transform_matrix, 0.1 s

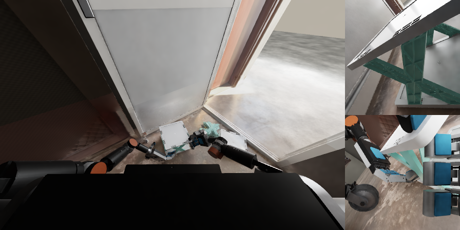R 529 -141 158, -39 92 0, 0 0 100, 9, tips -99 -72 131, -86 -91 121, -59 -104 114, -34 -120 110. L 507 116 107, 97 -19 -14, -22 -94 -27, 143, tips -104 36 147, -155 201 129, -127 222 126, -94 234 127. Base. Camera 130 -2 958, 66 0 -75, 0 -100 -1
right matrix: -0.921 0.001 -0.390 0.529 -0.390 0.001 0.921 -0.141 0.002 1.000 -0.001 0.158; gripper: 0.009; thumb: -0.099 -0.072 0.131; index: -0.086 -0.091 0.121; middle: -0.059 -0.104 0.114; ring: -0.034 -0.120 0.110
left matrix: 0.084 -0.223 0.971 0.507 -0.295 -0.936 -0.189 0.116 0.952 -0.271 -0.144 0.107; gripper: 0.143; thumb: -0.104 0.036 0.147; index: -0.155 0.201 0.129; middle: -0.127 0.222 0.126; ring: -0.094 0.234 0.127
base: 0.000 0.000 0.000

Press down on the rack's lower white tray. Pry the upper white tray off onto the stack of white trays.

right matrix: -0.920 0.001 -0.392 0.529 -0.392 0.001 0.920 -0.142 0.002 1.000 -0.001 0.157; gripper: 0.000; thumb: -0.098 -0.074 0.130; index: -0.085 -0.090 0.120; middle: -0.051 -0.090 0.095; ring: -0.027 -0.105 0.091
left matrix: 0.084 -0.219 0.972 0.508 -0.299 -0.936 -0.185 0.117 0.951 -0.275 -0.144 0.106; gripper: 0.144; thumb: -0.104 0.035 0.147; middle: -0.127 0.221 0.126; ring: -0.095 0.235 0.127
base: 0.000 0.000 0.002
